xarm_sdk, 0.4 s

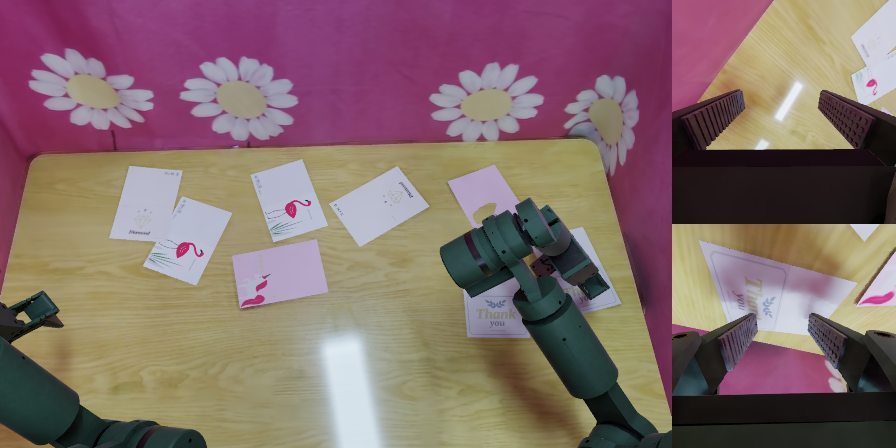R 413 -381 27, 19 -49 -85, 93 36 0, 61. L 339 426 100, 26 0 -97, 58 -80 16, 85. Camera 54 36 929, 46 -4 -89, -10 -100 0
right.set_servo_cartesian([413.2, -381.3, 27.4, -179.7, 31.9, 111.3])
right.set_gripper_position(608)
left.set_servo_cartesian([338.7, 426.1, 99.5, 170.6, -11.8, 37.9])
left.set_gripper_position(850)

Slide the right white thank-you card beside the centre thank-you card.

right.set_servo_cartesian([414.2, -383.0, 16.2, -179.7, 31.9, 113.3])
right.set_gripper_position(602)
